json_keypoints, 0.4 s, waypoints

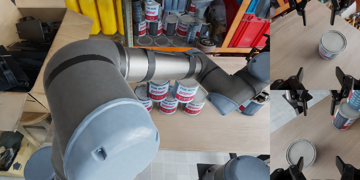R 424 -479 179, -38 32 -87, 65 76 0, 76. L 325 -393 177, 38 -32 -87, -65 -76 0, 76. Camera -109 4 754, 60 6 -80, 6 -100 -3
{"right": {"points": [468.7, -517.8, 283.3, 392.6, -515.6, 179.0, 454.6, -442.8, 179.1]}, "left": {"points": [279.0, -354.4, 281.5, 293.6, -429.3, 177.3, 355.6, -356.3, 177.5]}}

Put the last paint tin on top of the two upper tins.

{"right": {"points": [468.7, -555.6, 259.0, 392.2, -553.4, 154.9, 454.5, -480.3, 154.9]}, "left": {"points": [277.7, -392.2, 258.5, 292.2, -467.7, 154.4, 354.6, -394.2, 154.5]}}
